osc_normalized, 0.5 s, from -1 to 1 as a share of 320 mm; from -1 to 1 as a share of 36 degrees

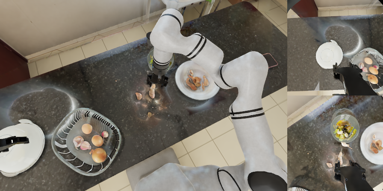R 400 -158 71, 1 0 -100, -54 -84 -1, 47. L 376 403 143, 8 4 -100, -3 -100 -4, 61. Camera 180 11 645, 32 -15 -93, -43 -90 0

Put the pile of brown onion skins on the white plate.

[0.008, 0.023, -0.050, 0.011, -0.001, -0.004, -0.55, 0.000, 0.000, 0.000, 0.000, 0.000, 0.000, -1.00]
